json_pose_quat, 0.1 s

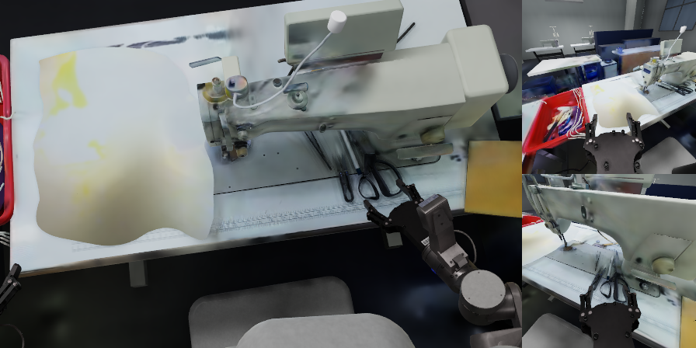R 317 -236 69, 83 36 -42, 40 -92 1, 70. L 260 440 240, 89 -36 -27, -37 -93 -1, 70. Camera 110 39 1057, 28 -4 -96, -15 -99 0
{"right": {"position": [0.317, -0.236, 0.069], "rotation": [0.107, -0.826, -0.174, -0.526], "gripper": 0.070}, "left": {"position": [0.260, 0.440, 0.240], "rotation": [0.112, 0.781, -0.155, 0.595], "gripper": 0.070}}

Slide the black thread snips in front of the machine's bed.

{"right": {"position": [0.315, -0.215, 0.067], "rotation": [0.113, -0.825, -0.174, -0.526]}}
